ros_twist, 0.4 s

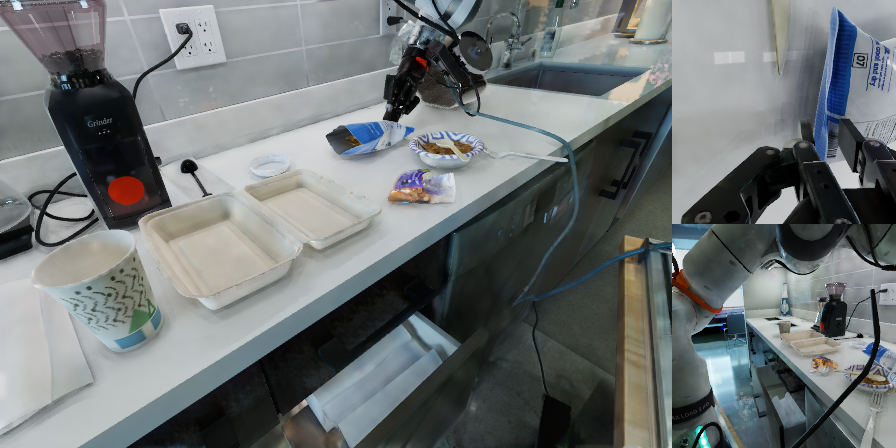R 637 -306 44, 14 59 -79, 19 77 61, 22. Camera 242 450 303, 52 -65 -56, -81 -58 -8

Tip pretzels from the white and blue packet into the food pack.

twist: {linear: {x: 0.001, y: 0.006, z: -0.009}, angular: {x: 0.01, y: 0.01, z: 0.00}}
gripper: {position: 0.000}
